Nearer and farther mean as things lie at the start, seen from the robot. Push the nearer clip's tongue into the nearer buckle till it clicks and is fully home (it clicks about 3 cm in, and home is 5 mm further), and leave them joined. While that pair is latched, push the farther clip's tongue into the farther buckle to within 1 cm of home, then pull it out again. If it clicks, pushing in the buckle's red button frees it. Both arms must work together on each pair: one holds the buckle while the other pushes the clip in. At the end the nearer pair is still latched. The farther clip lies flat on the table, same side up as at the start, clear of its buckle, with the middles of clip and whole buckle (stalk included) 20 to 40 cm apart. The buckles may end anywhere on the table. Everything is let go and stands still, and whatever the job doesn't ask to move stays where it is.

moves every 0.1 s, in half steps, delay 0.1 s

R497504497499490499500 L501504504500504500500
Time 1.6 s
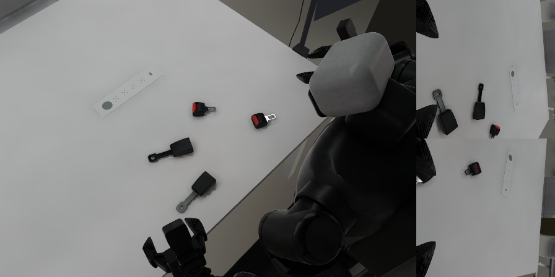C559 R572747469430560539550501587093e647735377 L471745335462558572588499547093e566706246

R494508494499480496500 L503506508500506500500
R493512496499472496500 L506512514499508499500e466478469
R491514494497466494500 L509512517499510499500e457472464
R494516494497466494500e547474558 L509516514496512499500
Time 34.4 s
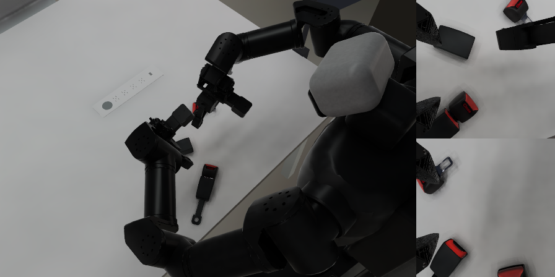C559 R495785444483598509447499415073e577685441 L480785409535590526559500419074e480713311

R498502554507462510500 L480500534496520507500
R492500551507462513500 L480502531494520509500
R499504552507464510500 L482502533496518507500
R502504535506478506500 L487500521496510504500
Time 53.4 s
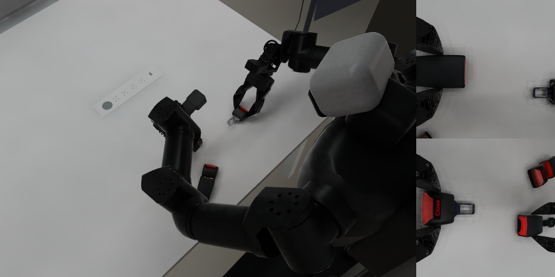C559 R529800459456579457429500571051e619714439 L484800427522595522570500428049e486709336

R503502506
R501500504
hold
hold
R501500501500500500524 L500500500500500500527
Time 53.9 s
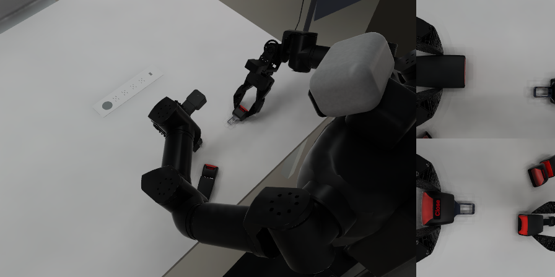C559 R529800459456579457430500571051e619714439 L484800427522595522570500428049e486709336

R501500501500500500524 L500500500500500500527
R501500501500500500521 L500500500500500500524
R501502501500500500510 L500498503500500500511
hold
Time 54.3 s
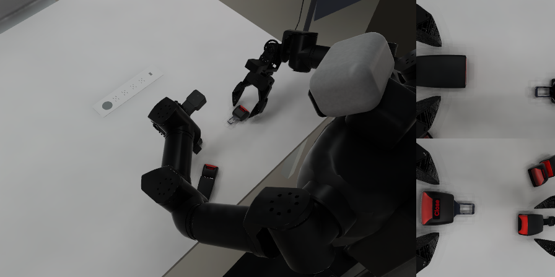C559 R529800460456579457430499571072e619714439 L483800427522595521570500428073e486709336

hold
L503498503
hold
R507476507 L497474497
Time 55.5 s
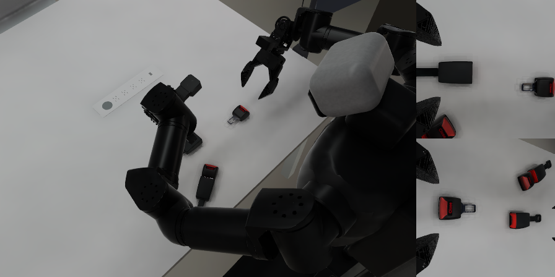C559 R536782467456579457430499571073e630707443 L480779425521595522570501428074e478702330

L501502496
L501502496
hold
hold
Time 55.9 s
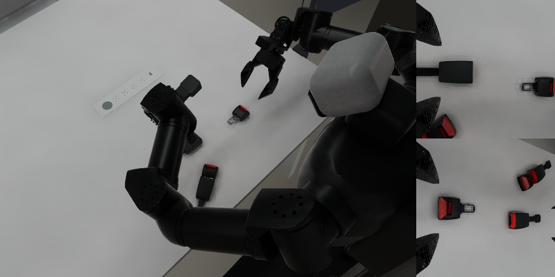C559 R536781467456579457430499571073e630707443 L480779424522595522570501428074e478702330

hold
hold
hold
hold
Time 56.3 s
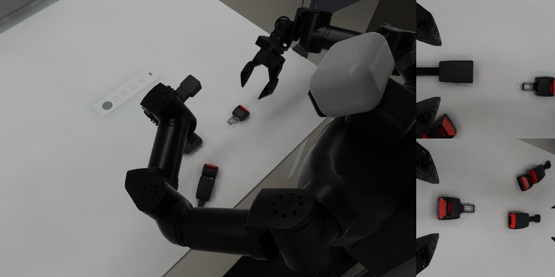C559 R536781466456579457430499571073e630707443 L480779424522595522570500428074e478702330

hold
hold
hold
hold
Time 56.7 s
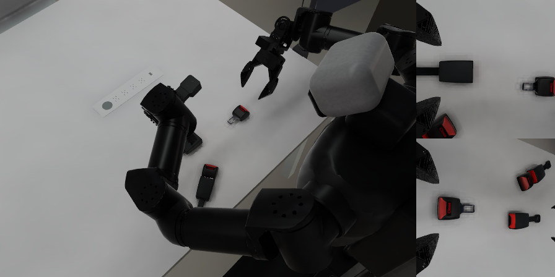C559 R536781466456579457430499571073e630707443 L480779424522595522570500428074e478702330

hold
hold
hold
hold
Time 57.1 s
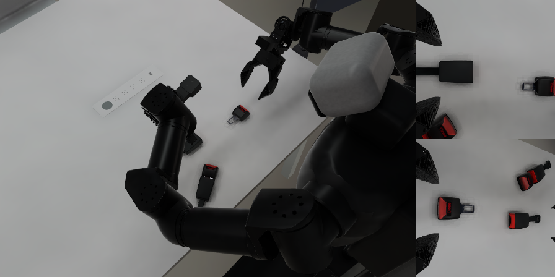C559 R536781466456579457430499571073e630707443 L480779424522595522570500428074e478702330

done
